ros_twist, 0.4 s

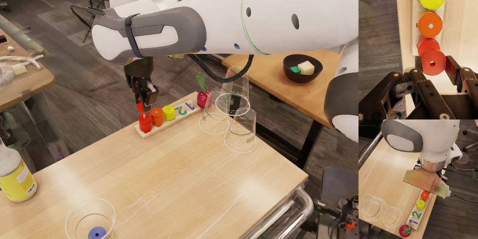R 727 -96 105, 2 -2 -100, -89 46 -3, 36. Camera 378 400 620, 31 -65 -69, -90 -43 0

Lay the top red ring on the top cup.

twist: {linear: {x: -0.002, y: 0.001, z: 0.001}, angular: {x: 0.00, y: 0.00, z: 0.00}}
gripper: {position: 0.025}
